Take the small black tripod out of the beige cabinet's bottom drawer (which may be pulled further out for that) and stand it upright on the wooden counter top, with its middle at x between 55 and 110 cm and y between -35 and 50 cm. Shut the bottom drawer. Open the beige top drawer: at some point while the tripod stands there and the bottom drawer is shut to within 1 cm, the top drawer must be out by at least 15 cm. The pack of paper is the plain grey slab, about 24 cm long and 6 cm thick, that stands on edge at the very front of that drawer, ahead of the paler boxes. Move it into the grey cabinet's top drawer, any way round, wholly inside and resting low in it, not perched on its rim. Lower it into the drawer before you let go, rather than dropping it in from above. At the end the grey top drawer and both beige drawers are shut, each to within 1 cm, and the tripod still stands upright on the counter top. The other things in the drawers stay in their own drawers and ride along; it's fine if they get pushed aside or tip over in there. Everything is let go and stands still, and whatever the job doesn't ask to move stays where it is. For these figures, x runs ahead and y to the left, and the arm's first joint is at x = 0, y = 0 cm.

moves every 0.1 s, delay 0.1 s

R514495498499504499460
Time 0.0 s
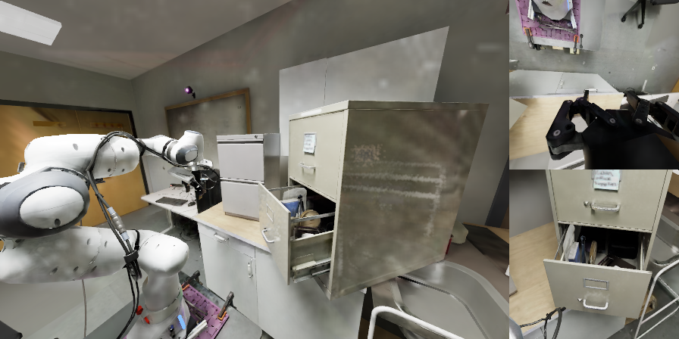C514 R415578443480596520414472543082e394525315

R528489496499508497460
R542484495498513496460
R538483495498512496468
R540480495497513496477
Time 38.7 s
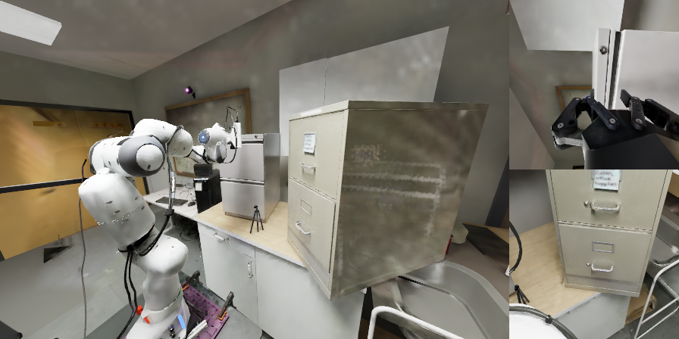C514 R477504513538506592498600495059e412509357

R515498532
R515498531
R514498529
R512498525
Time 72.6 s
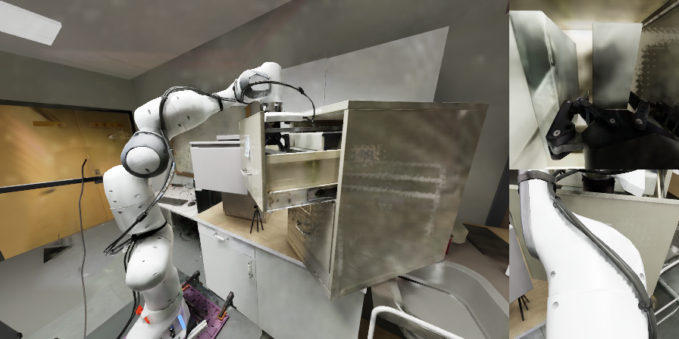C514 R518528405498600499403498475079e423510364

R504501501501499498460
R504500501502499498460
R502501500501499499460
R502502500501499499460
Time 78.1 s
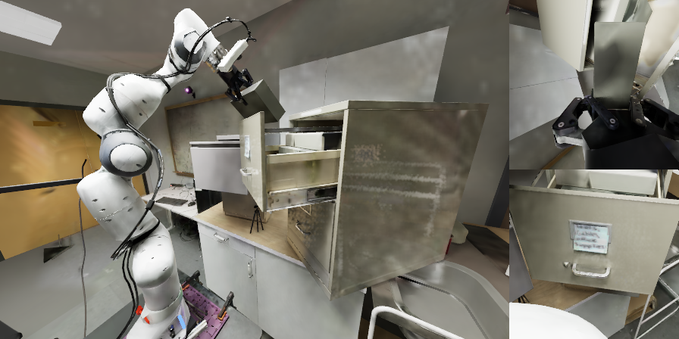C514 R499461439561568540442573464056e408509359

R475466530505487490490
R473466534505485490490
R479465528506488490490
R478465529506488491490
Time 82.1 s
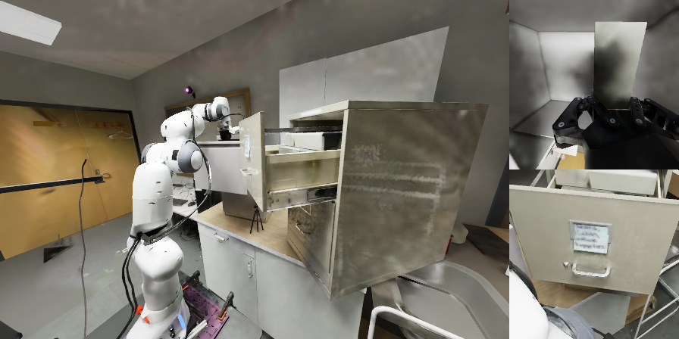C514 R457535500503599510463510408056e425516390

R500509491494502501490
R500501489496502501490
R500495490498502500490
R501491492500502499490
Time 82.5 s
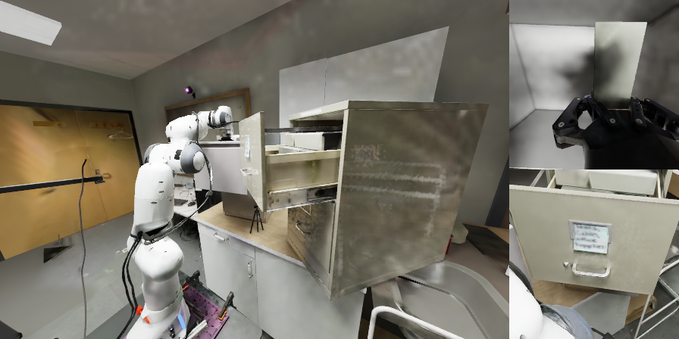C514 R457547498499600500462500407056e426517391

R501488493501502499490
R500488493
R499490494
R500493494
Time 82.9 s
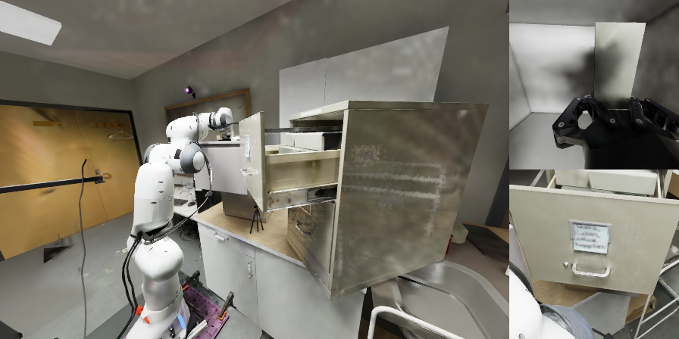C514 R457548497499600499462498408056e426517391

R500496495
R500499495
R500500496
R500500497
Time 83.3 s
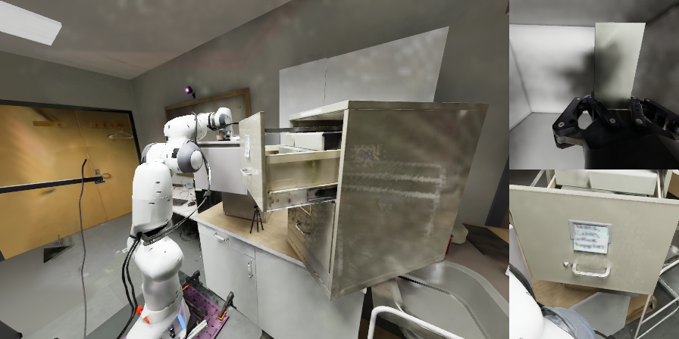C514 R457549497500600500462500408056e425516389

R500500497
R501500498
R501500498
R501500498
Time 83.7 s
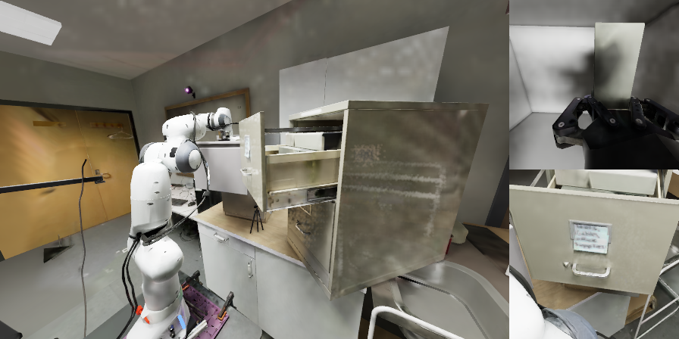C514 R457549496501600500461501408056e425515388

R501500498
R501500498
hold
hold
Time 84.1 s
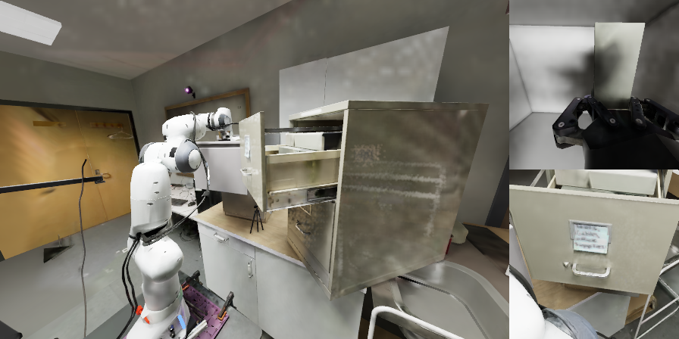C514 R457549496500600500461500408056e425515388

hold
hold
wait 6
R501500499499500500526
R501500499499500500526
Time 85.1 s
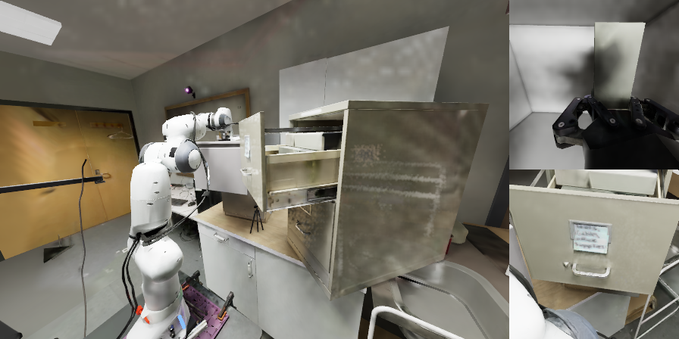C514 R457549496500600501461500408056e425515388

R501500499499500500526
R501499500500500500521
R498497503500499500512
R496497504
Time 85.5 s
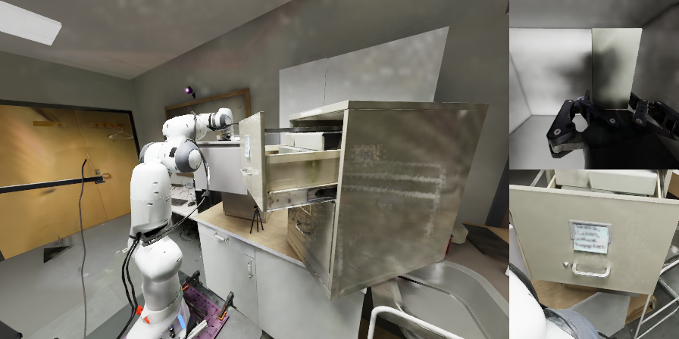C514 R458549495499600499460499408080e425515388

R496497504
R496497504
R497497504
R499498503
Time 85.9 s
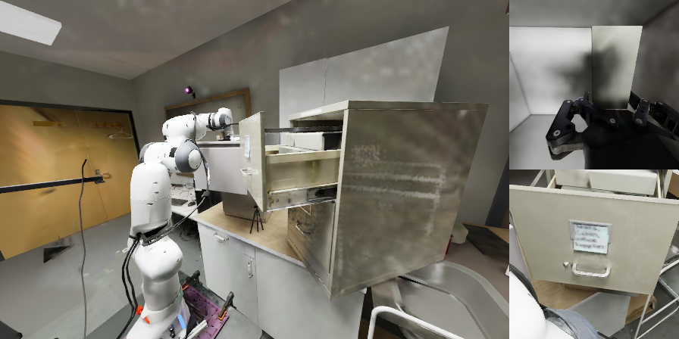C514 R457549495499600499460499408082e425515388

R501499503
R502500502
R502501502
R502489502
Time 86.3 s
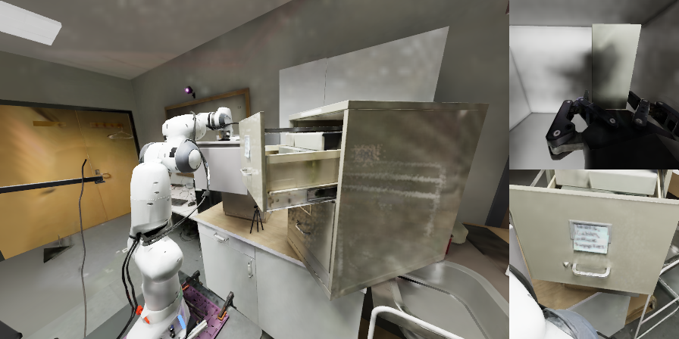C514 R457548495499600500461499408082e425515388

R501477502
R502459503503500498500
R502446506506500497500
R504436512513500494460
